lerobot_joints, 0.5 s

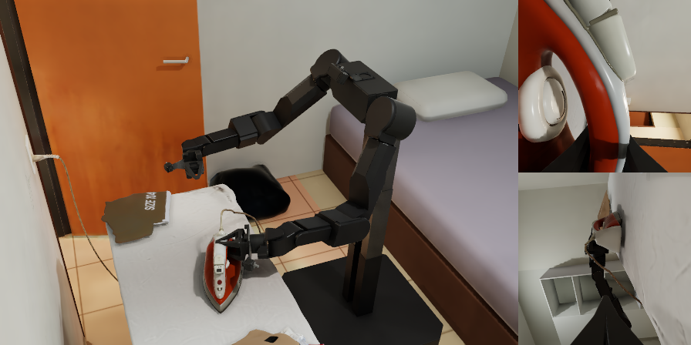R joints -45 15 25 -49 -116 -3 76, 580 -80 79, 11 99 -4, -7 -3 -100, 0. L joints 28 -13 15 78 90 20 -40, 613 315 99, 93 -35 -8, 6 -6 100, 24. Camera 918 1483 1181, -28 -77 -56, -94 34 0
{"right_j1.pos": -45.2, "right_j2.pos": 14.9, "right_j3.pos": 25.3, "right_j4.pos": -48.8, "right_j5.pos": -116.4, "right_j6.pos": -3.1, "right_j7.pos": 75.7, "right_grip.pos": 0, "left_j1.pos": 27.8, "left_j2.pos": -13.1, "left_j3.pos": 14.7, "left_j4.pos": 78.0, "left_j5.pos": 89.9, "left_j6.pos": 20.4, "left_j7.pos": -40.0, "left_grip.pos": 24}

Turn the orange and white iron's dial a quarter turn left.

{"right_j1.pos": -45.2, "right_j2.pos": 14.9, "right_j3.pos": 25.3, "right_j4.pos": -48.8, "right_j5.pos": -116.4, "right_j6.pos": -3.1, "right_j7.pos": 75.7, "right_grip.pos": 0, "left_j1.pos": 22.0, "left_j2.pos": -14.5, "left_j3.pos": 16.8, "left_j4.pos": 85.8, "left_j5.pos": 93.5, "left_j6.pos": 18.0, "left_j7.pos": -45.1, "left_grip.pos": 0}
